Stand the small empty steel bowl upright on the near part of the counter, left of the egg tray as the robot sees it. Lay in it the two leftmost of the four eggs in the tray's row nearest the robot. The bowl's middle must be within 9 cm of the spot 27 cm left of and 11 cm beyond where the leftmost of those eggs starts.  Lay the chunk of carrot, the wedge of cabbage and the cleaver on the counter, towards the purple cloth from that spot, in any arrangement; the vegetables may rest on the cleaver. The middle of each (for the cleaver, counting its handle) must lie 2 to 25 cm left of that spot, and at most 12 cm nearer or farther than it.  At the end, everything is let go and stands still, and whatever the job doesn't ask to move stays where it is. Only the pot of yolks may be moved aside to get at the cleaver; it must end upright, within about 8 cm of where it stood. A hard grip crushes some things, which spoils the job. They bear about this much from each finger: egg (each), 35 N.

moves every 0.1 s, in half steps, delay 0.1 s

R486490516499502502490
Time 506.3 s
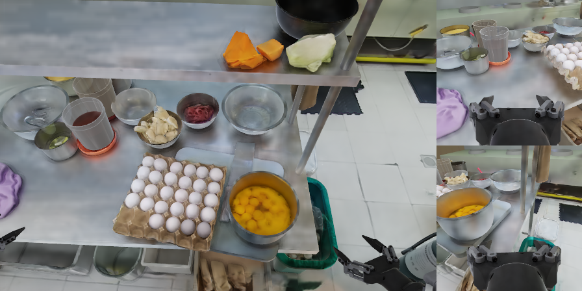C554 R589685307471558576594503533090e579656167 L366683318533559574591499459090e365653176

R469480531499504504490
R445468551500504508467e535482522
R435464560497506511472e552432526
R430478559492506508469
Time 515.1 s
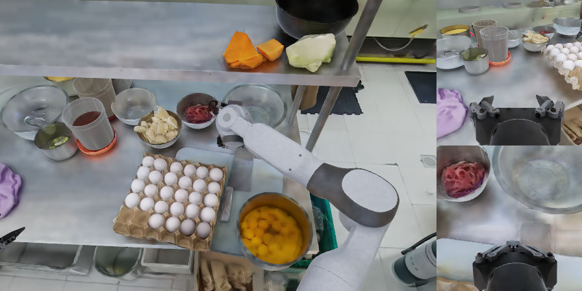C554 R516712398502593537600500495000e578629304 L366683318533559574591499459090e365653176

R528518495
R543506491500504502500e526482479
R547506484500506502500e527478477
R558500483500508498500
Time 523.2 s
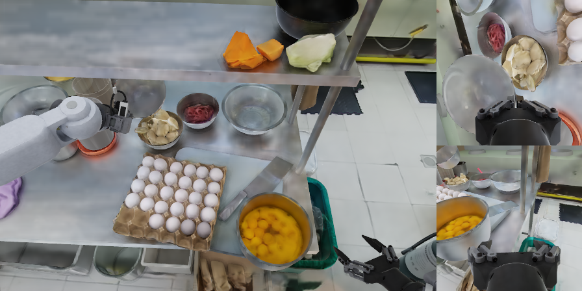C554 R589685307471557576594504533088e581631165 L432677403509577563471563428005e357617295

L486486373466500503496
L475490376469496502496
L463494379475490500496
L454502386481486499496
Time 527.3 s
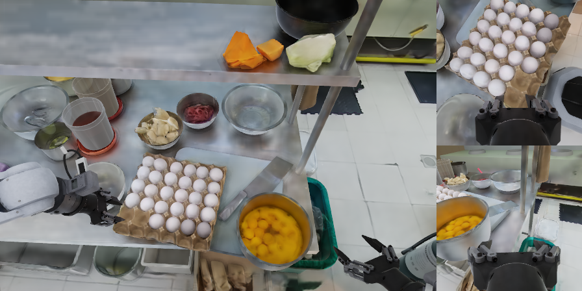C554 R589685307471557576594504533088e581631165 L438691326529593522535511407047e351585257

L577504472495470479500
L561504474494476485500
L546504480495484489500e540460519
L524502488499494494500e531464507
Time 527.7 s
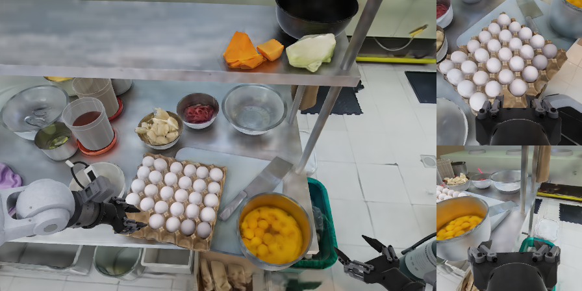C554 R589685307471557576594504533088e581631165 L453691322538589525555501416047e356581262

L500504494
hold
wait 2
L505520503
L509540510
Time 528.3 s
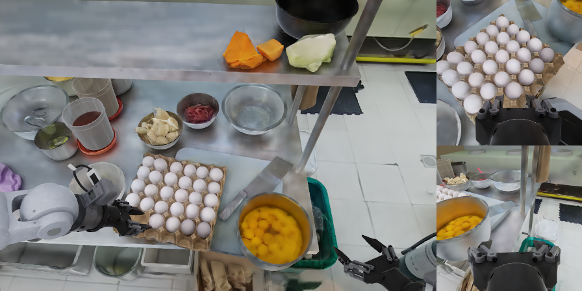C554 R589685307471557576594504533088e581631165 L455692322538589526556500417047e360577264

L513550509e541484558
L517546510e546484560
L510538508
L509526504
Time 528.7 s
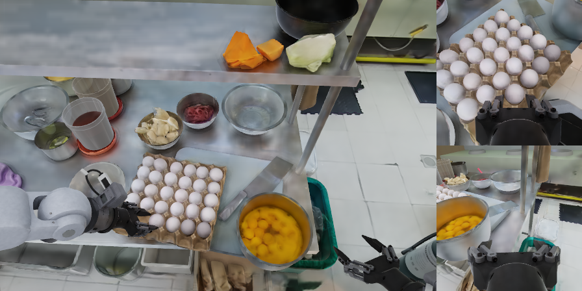C554 R589685307471557576594504533088e581631165 L457701324538589526556501417047e366575273

L505512505500500500487
L502504501500500500487
L500500502500500500491
L500500502500500500492
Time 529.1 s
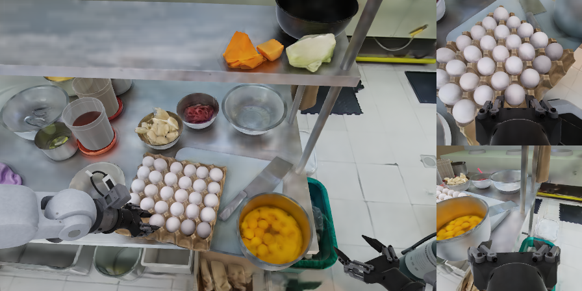C554 R589685307471557576594504533088e581631165 L458703324538589526556500417043e368576277

L500500500500500500492
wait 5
L500486500
L500470500
L499446504
L497432505
L471438518505500497490
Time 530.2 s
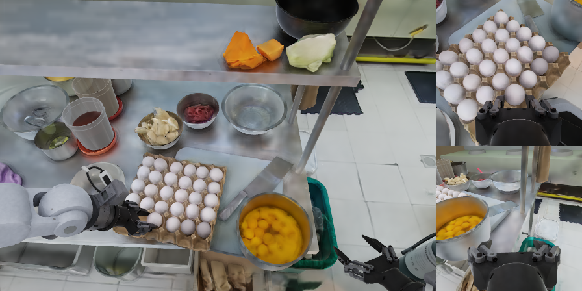C554 R589685307471557576594504533088e581631165 L458697324537589525556500417043e366574270

L445450526507498496490e470494413
L412466537509494494490e464506406
L391474548511494495490
L386490554510494491490
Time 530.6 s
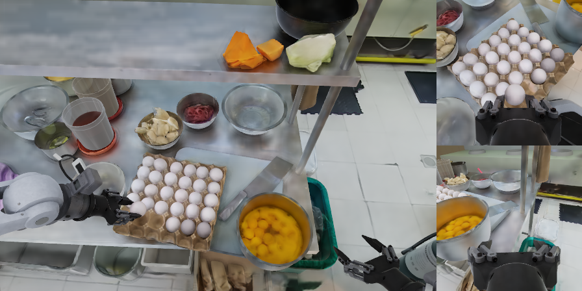C554 R589685307471557576594504533088e581631165 L445688329540587529555503417043e359575254

L385498560512494489490e466532440
L391516565513496486490e472534464
L389530567515498488490
L406542559515500486490
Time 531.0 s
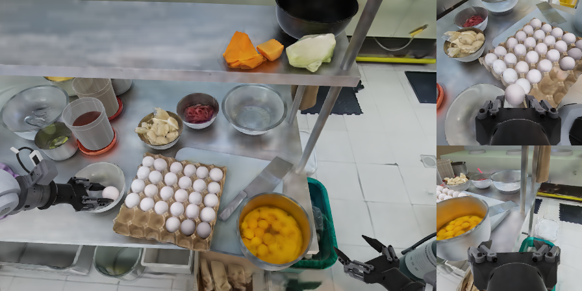C554 R589685307471557576594504533088e581631165 L423689341547580538556506417043e351583243

L417544556515500486490
L450554538508500492490
L477564524503500497490
L506564515
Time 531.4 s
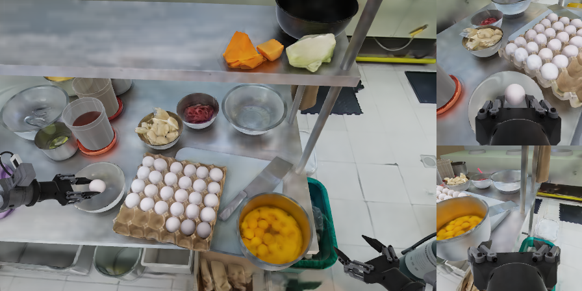C554 R589685307471557576594504533088e581631165 L409699351552573544556510417043e344595245

L512564514
L512548507
L507530504
L503512503500500500514
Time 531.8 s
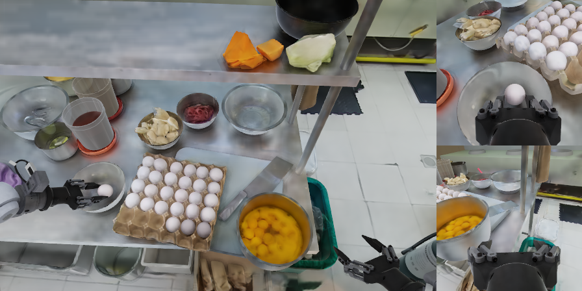C554 R589685307471557576594504533088e581631165 L411710353553573544555509417043e340606250

L500502502500500498513
L500498502500500500510
hold
hold
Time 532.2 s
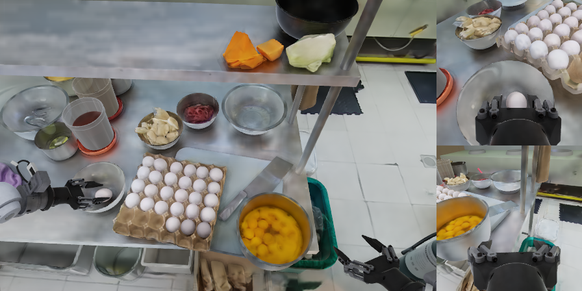C554 R589685307471557576594504533088e581631165 L411711353553573544556509417055e340608250

hold
hold
hold
hold
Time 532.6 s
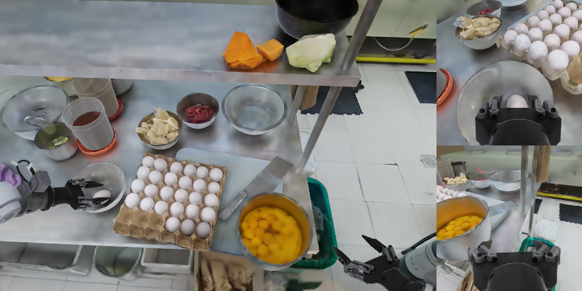C554 R589685307471557576594504533088e581631165 L411711353553573544555509417055e340608250

hold
hold
hold
hold
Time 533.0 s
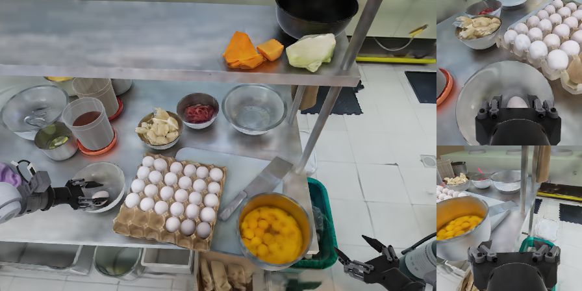C554 R589685307471557576594504533088e581631165 L411711353553573544555509417055e340606250

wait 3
L490478492
L480456485
L479442481
L483442475499498502500
L518450466493498506500
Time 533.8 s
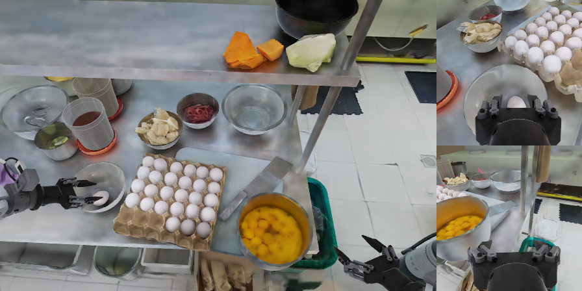C554 R589685307471557576594504533088e581631165 L408702350553573544556509418055e343597246

L551458458488498509500
L589462444486498510500
L606462440486500512500
L617466433488504509494
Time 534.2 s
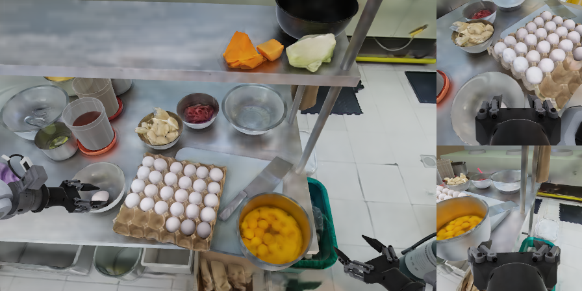C554 R589685307471557576594504533088e581631165 L419695341546580538559505419055e349587244

L616474435488504511494
L619486439488506511495
L623496442490508509500e576426580
L621506447491506506500e596418587
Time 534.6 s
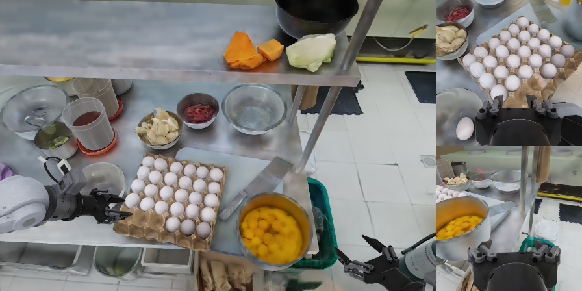C554 R589685307471557576594504533088e581631165 L443690329541586531559501419050e355579253

L613514449494506508500
L589512459497506505500
L564508469499506504500
L533504483
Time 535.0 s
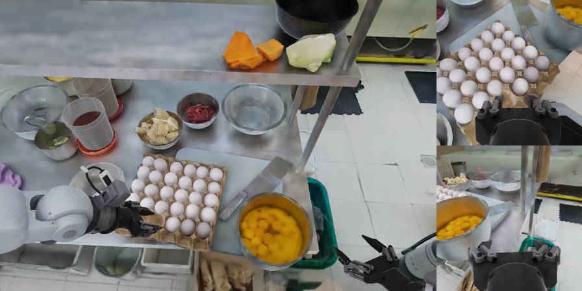C554 R589685307471557576594504533088e581631165 L463692320538589527557500418049e372567267

L511502493
hold
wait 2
L508518506
L516536513
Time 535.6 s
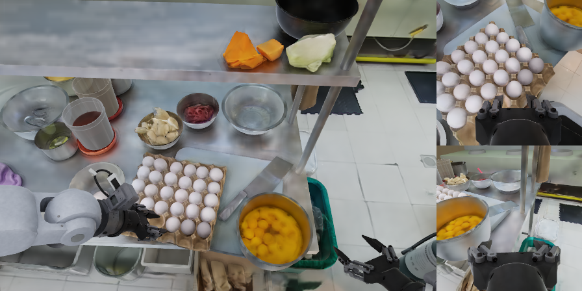C554 R589685307471557576594504533088e581631165 L466693319538589526556501417049e376566271

L520544514
L520544514
L515536511e516520547
L510524508e506518533
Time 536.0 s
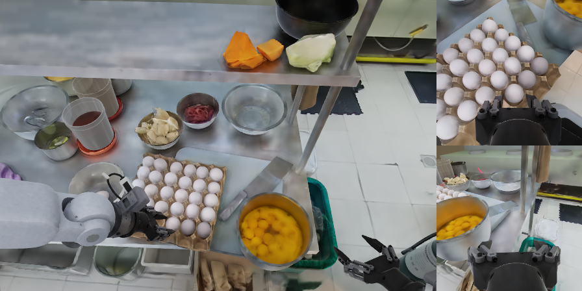C554 R589685307471557576594504533088e581631165 L470701322538589526556501417049e382568282

L507510504500500498485
L502504501500502498486
L500500502500500500491
L500500502500500500493
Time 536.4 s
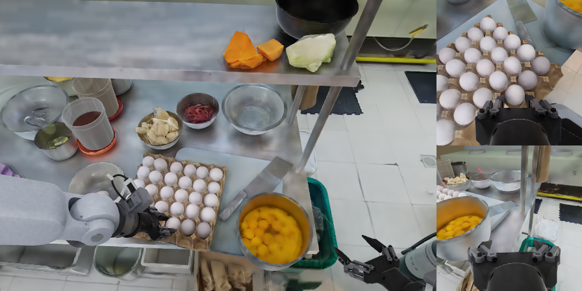C554 R589685307471557576594504533088e581631165 L471703322538589526556500417042e383570285

L500500502500500500493
L500500500500500500493
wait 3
L500484500
L500468500
L500442506
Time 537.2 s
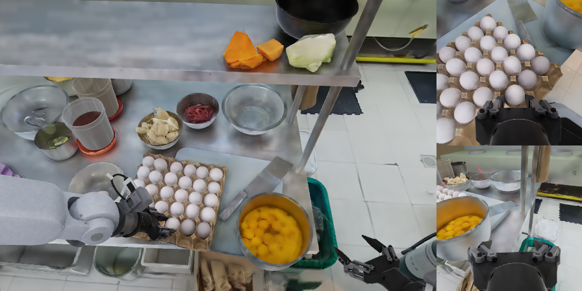C554 R589685307471557576594504533088e581631165 L471702322538589525556500417042e382569283

L496426507
L469424531504500493490
L442432548505500486490
L414454567502494485490
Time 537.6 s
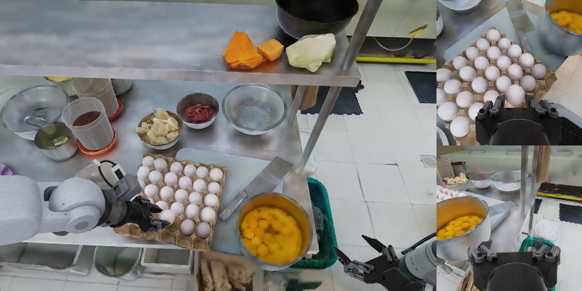C554 R589685307471557576594504533088e581631165 L466689324540588525554499416042e373569271

L400470579502492485490e427544434
L393486583505492486490e447538447
L390494586505492488490
L390510578503494487490
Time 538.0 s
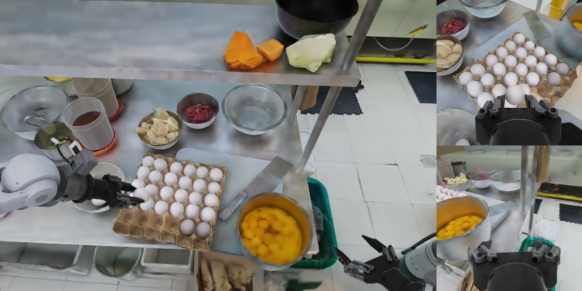C554 R589685307471557576594504533088e581631165 L447684339548583527556495417042e357578258

L387518576505494486490
L385530568505496488490e467548494
L384538565505498488490e469550502
L391548557505498488490
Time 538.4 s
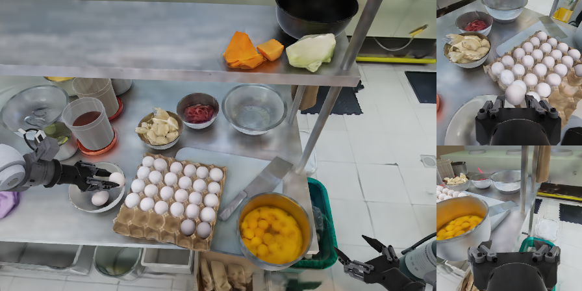C554 R589685307471557576594504533088e581631165 L425688352556577530556492417042e349589256

L399554550506498490490
L439558534504498493490
L471562524
L502566514
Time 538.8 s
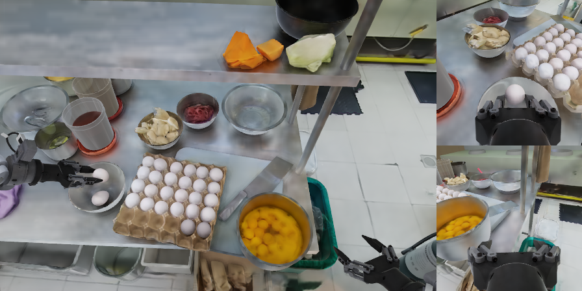C554 R589685307471557576594504533088e581631165 L409701361560572533556491417042e345600260

L511570512e497536538
L512554505e499530527
L507532504
L503512505502502500515
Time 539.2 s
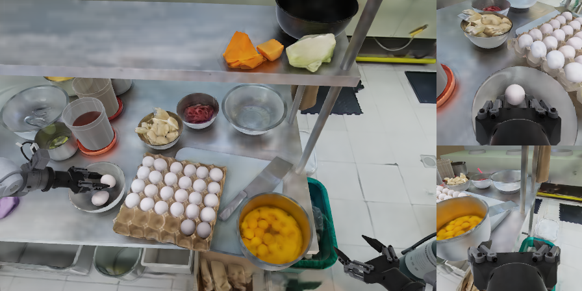C554 R589685307471557576594504533088e581631165 L411711363560572533556491418042e344604266

L502502501500502500515
L500498502500500500511
hold
hold
